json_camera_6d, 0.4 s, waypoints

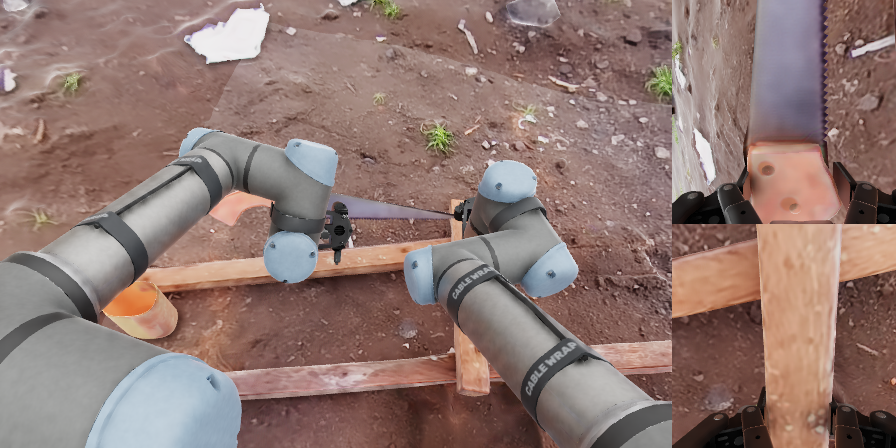R 261 130 884, 3 62 78, 99 6 -9, 48. L -82 -39 907, -6 -28 96, -6 96 27, 73. Camera 927, 1 -50 -87
{"right": {"position": [0.261, 0.130, 0.884], "rotation": [0.102, -0.779, 0.619, 0.994, 0.061, -0.087], "gripper": 0.048}, "left": {"position": [-0.082, -0.039, 0.907], "rotation": [0.996, 0.041, 0.076, -0.061, 0.960, 0.273], "gripper": 0.073}}

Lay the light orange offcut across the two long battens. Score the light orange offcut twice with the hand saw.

{"right": {"position": [0.261, 0.130, 0.884], "rotation": [0.103, -0.779, 0.619, 0.994, 0.061, -0.088], "gripper": 0.008}, "left": {"position": [-0.101, -0.037, 0.926], "rotation": [0.996, -0.008, 0.088, 0.010, 1.000, -0.017], "gripper": 0.033}}
